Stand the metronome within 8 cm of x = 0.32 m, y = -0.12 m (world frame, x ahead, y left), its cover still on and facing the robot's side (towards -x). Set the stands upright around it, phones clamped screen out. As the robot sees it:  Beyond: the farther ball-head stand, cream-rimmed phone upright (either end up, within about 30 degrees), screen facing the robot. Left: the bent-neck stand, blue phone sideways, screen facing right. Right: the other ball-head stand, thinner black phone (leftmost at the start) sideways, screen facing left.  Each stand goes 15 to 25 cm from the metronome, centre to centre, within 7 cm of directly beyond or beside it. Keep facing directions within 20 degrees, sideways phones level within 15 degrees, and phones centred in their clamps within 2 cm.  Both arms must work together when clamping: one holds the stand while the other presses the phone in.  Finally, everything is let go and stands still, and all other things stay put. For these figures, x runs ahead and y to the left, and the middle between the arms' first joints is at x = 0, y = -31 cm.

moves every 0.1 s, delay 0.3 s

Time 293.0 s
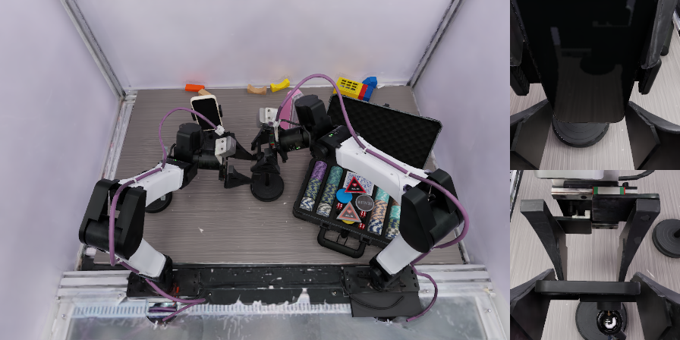C560 R491684367405532501500497600078 L492701368598518499499503400071

R499501499499499500508 L504502502
R499501499499499500508 L504502502
R499501499499499500508 L504503502
R499501498499499500508 L503502501
R498501497500499500508 L502502500
R497501497500498500508 L501503500
R497501497500498500508 L501502500
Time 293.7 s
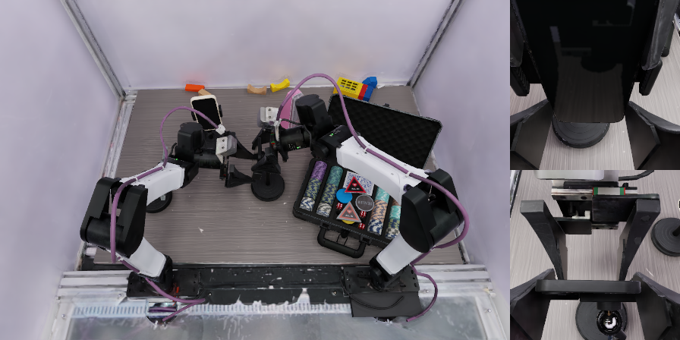C560 R492684368405532502501497600078 L493701368599517499498502400071

R498501497500498500508 L501502500
R497501497500498500508 L501503500
R497500497500498500508 L501503500
R497500497500498500508 L501503500
R497500497500498500508 L501503500
R497500497500498500508 L501502500
R497500497500498500508 L501503500
R497499498500498504508 L501503500
R498499498500498507508 L501502500
R498500497500498510508 L501502500
R499499496500498512508 L501503499
R498499496499498513508 L501503499
R498499497499498513508 L500502499
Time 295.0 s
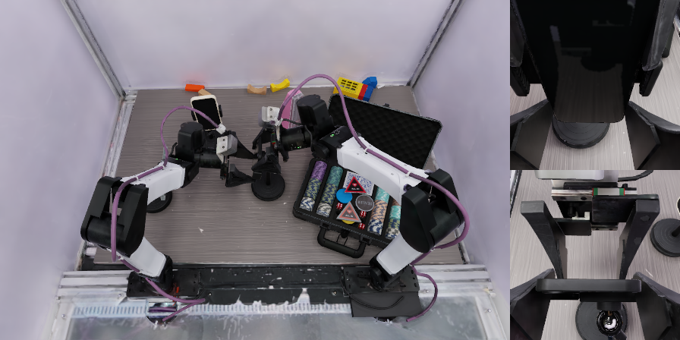C560 R492684368405530502502497600078 L493701368599517499498502400071

R498498497499497513508 L500502499
R498498497499498512508 L500502499
R498498497499498512508 L500502499
R498499497499498512507 L500502499
R498499497499497513507 L500502499
